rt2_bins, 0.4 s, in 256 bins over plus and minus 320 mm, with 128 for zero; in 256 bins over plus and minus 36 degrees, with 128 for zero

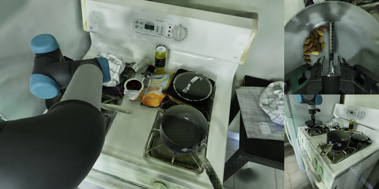R 537 435 75, 1 0 -100, -22 -98 0, 28. Camera 147 -2 778, 57 19 -80, 31 -95 0

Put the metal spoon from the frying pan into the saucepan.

0 128 128 127 128 128 128 172
